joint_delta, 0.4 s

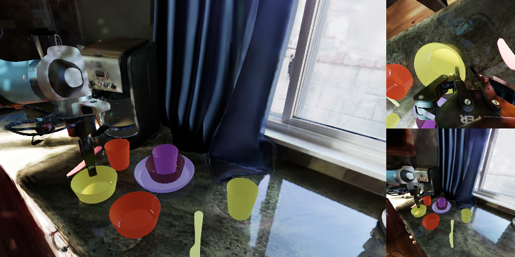R joints 6 8 21 -132 -17 128 59, 433 179 40, -9 -24 -97, 34 91 -26, 27. Camera 193 -407 481, 68 57 -47, 64 -76 1

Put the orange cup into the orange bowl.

R503501497505501496499499
